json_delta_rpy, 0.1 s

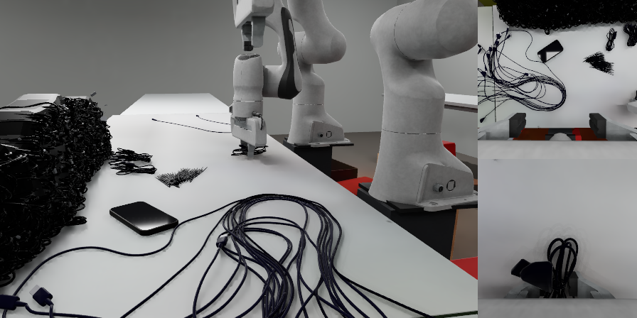R 259 -104 16, 0 0 -100, 20 -98 0, 21. L 329 310 307, 0 3 -100, -2 -100 -3, 78. Camera 468 1012 261, -16 -96 -23, -99 16 0

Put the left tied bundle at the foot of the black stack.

{"right": {"position": {"x": -0.3, "y": 0.1, "z": 10.3}, "rotation": {"roll": 0.1, "pitch": 0.1, "yaw": -0.1}, "grip": 0.24}}
